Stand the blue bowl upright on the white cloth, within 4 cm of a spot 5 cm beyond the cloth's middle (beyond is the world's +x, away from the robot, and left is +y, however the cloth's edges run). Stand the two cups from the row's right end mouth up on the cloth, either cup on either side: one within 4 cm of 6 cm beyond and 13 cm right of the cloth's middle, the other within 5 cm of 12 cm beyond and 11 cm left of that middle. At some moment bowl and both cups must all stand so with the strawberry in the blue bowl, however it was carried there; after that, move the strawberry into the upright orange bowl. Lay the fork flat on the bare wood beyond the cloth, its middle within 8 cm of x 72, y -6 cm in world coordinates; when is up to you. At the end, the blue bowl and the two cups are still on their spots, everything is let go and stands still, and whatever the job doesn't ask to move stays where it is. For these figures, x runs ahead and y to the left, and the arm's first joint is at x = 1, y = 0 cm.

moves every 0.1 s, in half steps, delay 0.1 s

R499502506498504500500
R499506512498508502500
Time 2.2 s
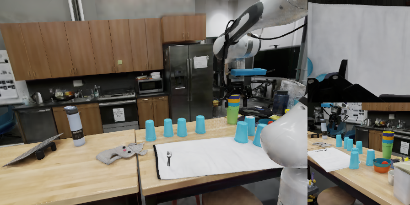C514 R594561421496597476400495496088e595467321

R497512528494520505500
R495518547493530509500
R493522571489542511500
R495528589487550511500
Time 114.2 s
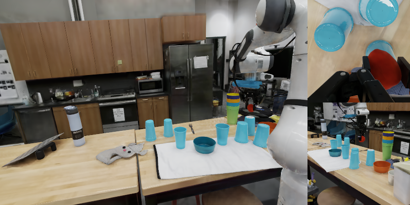C514 R636576459501600502451499587040e596471351

R578508532494496505490
R586520534494498503490
R586534534494498503490
R580542532494496505490
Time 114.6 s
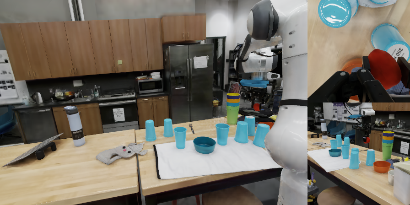C514 R649577463502600502451499587040e595474360

R574554533494496505490
R570564533494496505490
R566570534496496504490
R543554530497496506490e523544564
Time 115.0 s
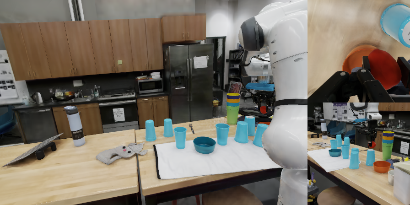C514 R659582465502600501451500587040e595479370

R545558532499496506490
R548560533501496506490
R558568534503496506490
R545556530503496506490
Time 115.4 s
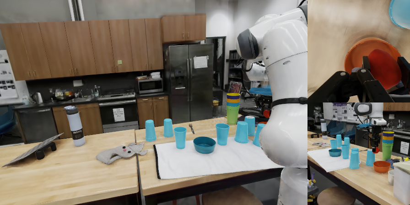C514 R668591468502600499451502587040e597485379

R543566530503496506490
R537576532503496506490
R535582533503496506490
R529568527503498506490
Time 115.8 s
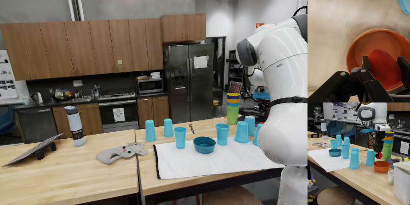C514 R674599469502600498450502587040e600491385

R521564524505498506490
R512556523505498506490
R506552521505496506490
R504548520505496506490
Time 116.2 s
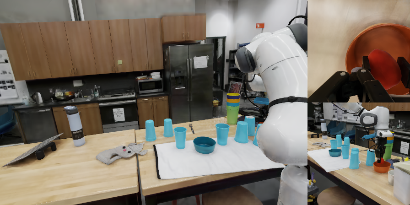C514 R677608470502600498451503587040e602496389

R504544518505498506490
R504538516505498506490
R504530516505498506490
R504528516507498507490
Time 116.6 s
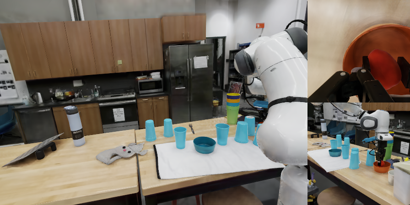C514 R677612471503600497450504587040e603498391

R502528516507498507490
R501530514507498507490
R501532514505498508490
R501526512505498508490
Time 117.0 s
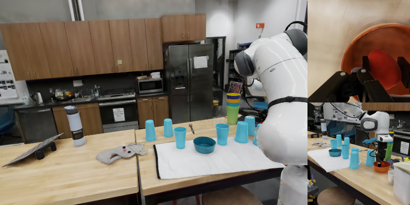C514 R678615471503600498450503587040e603499392

R501522514505498506490
R501516514505498506490
R499514514505498506490
R499514514505498508490
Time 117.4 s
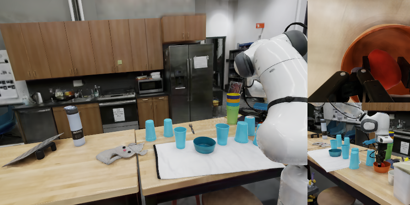C514 R678616471503600498450503587040e603500392

R499514512505498508490
R501514510505498506490
R503510506
R500504504
